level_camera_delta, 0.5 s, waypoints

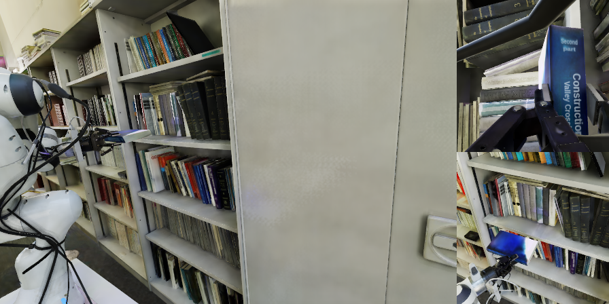R -530 123 1049, 91 -3 41, 2 100 3, 35. Camera 611, -2 21 98, 100 8 0

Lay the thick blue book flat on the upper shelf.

R571508633497504496465
